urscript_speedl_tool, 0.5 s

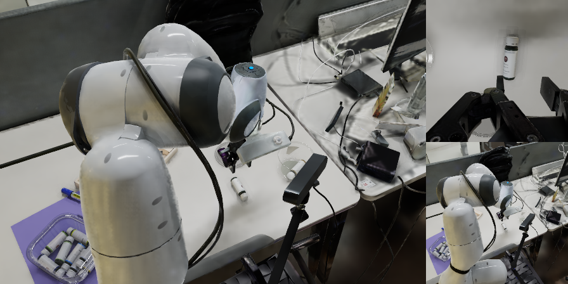R 82 875 688, 0 100 0, -90 0 -44, 44. Camera 1002, 0 75 66, 100 0 0

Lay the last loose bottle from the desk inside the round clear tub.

speedl(in_tool([0.001, -0.005, 0.061, 0.00, 0.00, 0.06]), a=5)
rq_move(120)
